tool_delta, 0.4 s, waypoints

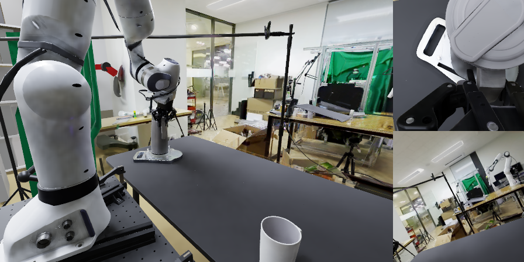R -186 237 979, -24 90 36, 87 4 49, 25. Camera 456, 0 27 96, 100 0 0

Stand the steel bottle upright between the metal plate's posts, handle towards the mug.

R491504512495500501475
